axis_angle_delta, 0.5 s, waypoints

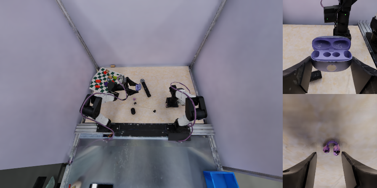R 225 -242 27, -1 0 -100, -100 5 1, 44. L 278 43 252, 3 -99 13, -100 -2 2, 65. Camera -186 -29 974, 49 4 -87, 1 -100 -4

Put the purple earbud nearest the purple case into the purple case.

right position: -0.4 -0.2 -0.6; rotation: 0.54 0.19 -0.82 0.9; gripper: 4.3
left rotation: -0.15 0.94 0.30 0.1; gripper: 2.3
